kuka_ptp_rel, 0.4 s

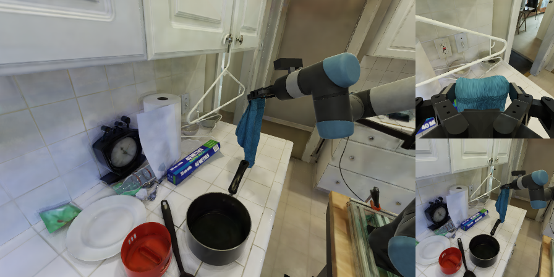R joints -205 -96 132 -186 -98 5, 526 -141 338, 72 -50 -49, -57 -82 0, 76. Camera 387 527 530, 39 -77 -51, -87 -48 7

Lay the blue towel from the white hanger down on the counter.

PTP_REL {A1 1.76, A2 0.38, A3 -1.12, A4 5.23, A5 -7.15, A6 5.89}
GRIP(36.4)
